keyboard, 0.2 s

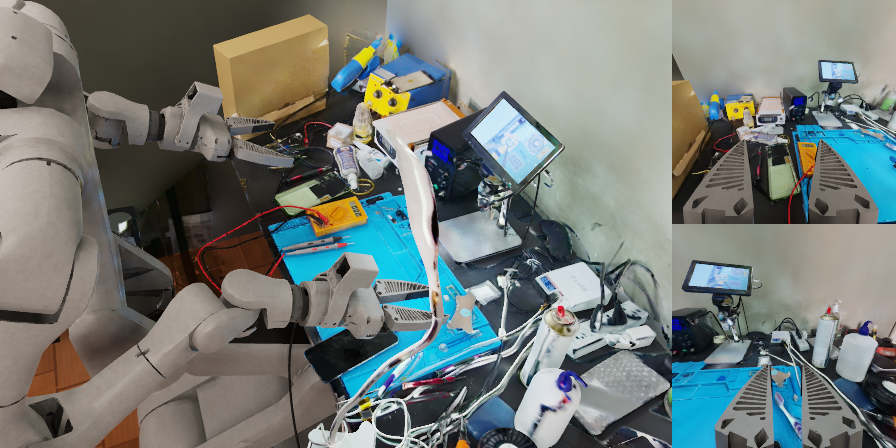R 165 818 628, 91 35 25, 28 -5 -96, 52. L -116 749 986, 86 40 32, 35 -1 -94, 119. Camera 920, 0 70 71, 100 0 0

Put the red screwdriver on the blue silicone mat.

R> a6 f10 s14 k1 e1 j2 x5
